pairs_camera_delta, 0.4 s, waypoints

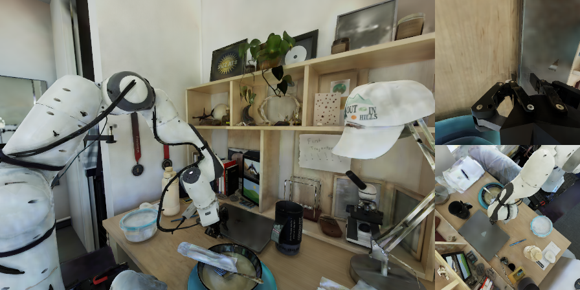R 25 384 766, 33 82 46, 56 -57 61, 37. Camera 500, -1 -99 -12

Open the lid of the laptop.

position x=+3 y=+9 z=+9 rotation rx=+1.2 ry=-0.5 rz=+0.2 grip=+1
